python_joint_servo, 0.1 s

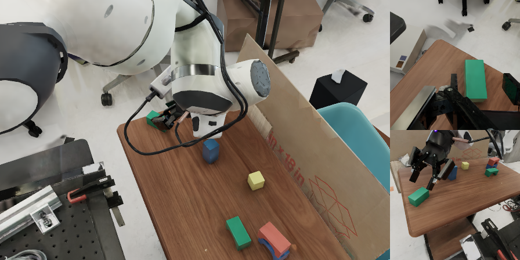R joints -4 45 19 -101 32 121 43, 524 269 55, -41 58 -70, 81 58 1, 57. Camera 373 -326 727, 24 59 -77, 93 -38 0
arm.servo_j([-0.074, 0.785, 0.325, -1.771, 0.550, 2.108, 0.758])
arm.gripper.move(0.057)

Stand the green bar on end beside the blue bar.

arm.servo_j([-0.079, 0.777, 0.330, -1.785, 0.549, 2.115, 0.766])
arm.gripper.move(0.056)
